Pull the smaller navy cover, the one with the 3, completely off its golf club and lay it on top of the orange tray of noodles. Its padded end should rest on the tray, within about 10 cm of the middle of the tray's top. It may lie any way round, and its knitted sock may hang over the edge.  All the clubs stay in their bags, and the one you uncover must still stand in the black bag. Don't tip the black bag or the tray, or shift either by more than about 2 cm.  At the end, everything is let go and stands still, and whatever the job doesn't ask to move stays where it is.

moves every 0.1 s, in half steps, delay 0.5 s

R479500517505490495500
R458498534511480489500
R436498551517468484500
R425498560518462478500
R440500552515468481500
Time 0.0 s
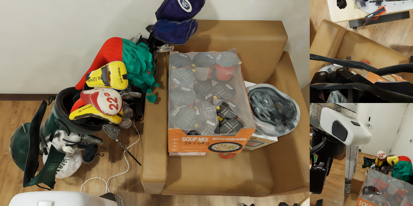C563 R604627282510597479408500460089e613538180

R441498556517470482500
R441496563517470482500
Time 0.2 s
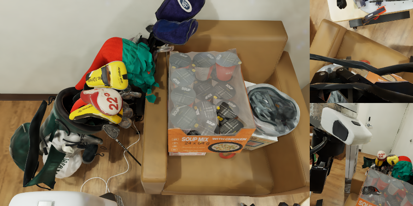C563 R603627283510597480409501458089e613538180

R451492557517474484500
R444490559517472482500
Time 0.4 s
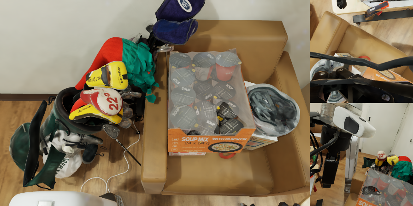C563 R597626286515598485413506451089e612537181

R438490566520470481500
R446490560517474482500
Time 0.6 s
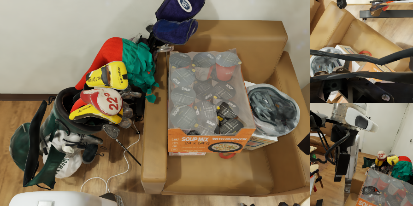C563 R592627289521597490418512444089e611537183

R439492562517472482500
R436492568517470482500
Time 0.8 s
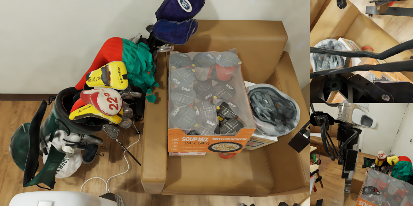C563 R587627292525597496423517438089e610536185

R442492561517474484500
R436490566517472484500
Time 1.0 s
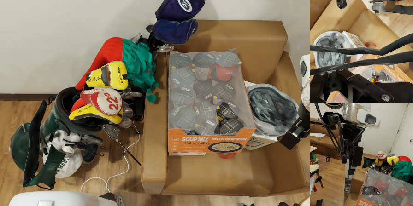C563 R583627296529596502429522434089e609536187

R433490569519470482500
R441490565517472484500
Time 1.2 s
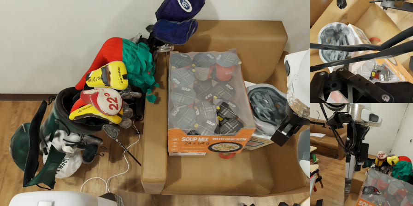C563 R579626299532594508435528429089e607535189

R435490565517472484500
R431490570517470482500
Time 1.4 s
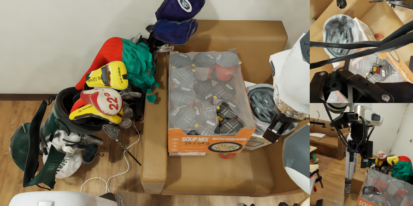C563 R575626303535593514442534426089e606535191

R437490564517474484500
R433490569519470484500
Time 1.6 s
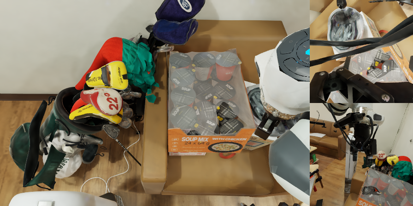C563 R570626307537590521449539423089e604534193

R429490572519468482500
R441490563516472486500
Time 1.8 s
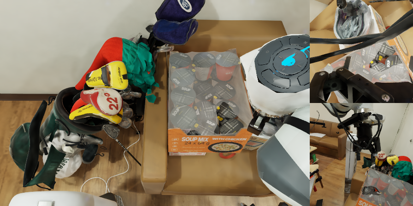C563 R566625311539588527457544421089e602534196

R436490566519472484500
R433490571519468484500
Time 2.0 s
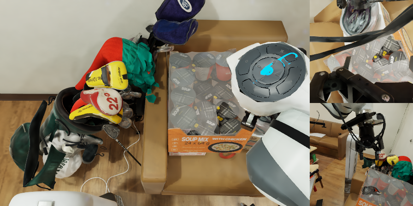C563 R561625315540585534465548420089e600534198

R444492561516474488500
R439494564516470486500
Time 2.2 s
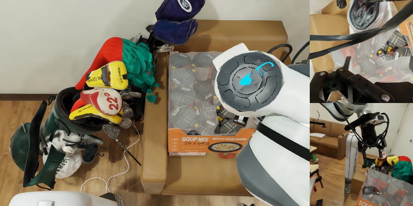C563 R557625319541582540473553420089e598534201

R435494571519468484500
R446494560518474488500
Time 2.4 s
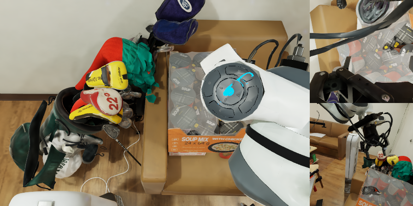C563 R552624323541578547482557420089e596534203

R443498565518472486500
R439498572519468484500
